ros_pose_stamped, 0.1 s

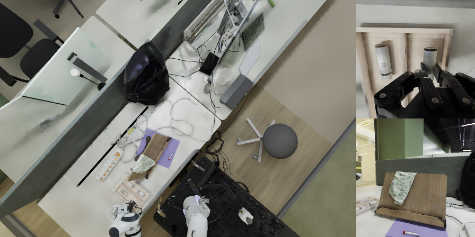R 375 318 44, -1 -1 -100, 2 100 -1, 22. Camera 484 -412 1295, 4 -5 -100, -77 -64 0
pose: {position: {x: 0.3749, y: 0.3180, z: 0.0436}, orientation: {x: -0.010, y: -1.000, z: 0.003, w: 0.003}}
gripper: {position: 0.0217}

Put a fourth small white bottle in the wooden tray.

pose: {position: {x: 0.3739, y: 0.3127, z: 0.0338}, orientation: {x: -0.001, y: -1.000, z: 0.000, w: 0.001}}
gripper: {position: 0.0004}
